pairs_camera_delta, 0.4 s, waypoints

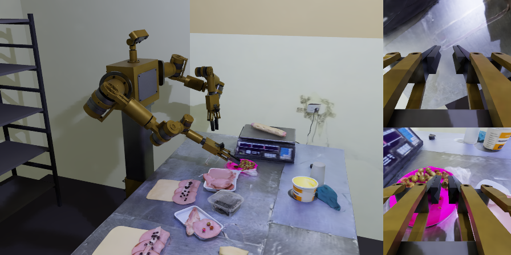R 267 196 1956, 86 50 7, -14 36 -92, 12. L 153 4 2225, 10 97 23, -74 23 -63, 22. Camera 914, 0 -94 -34

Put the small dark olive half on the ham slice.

R: position x=-53 y=+6 z=-128 rotation rx=-1.1 ry=+11.9 rz=+4.2 grip=-1 | L: position x=+0 y=+0 z=+0 grip=+1
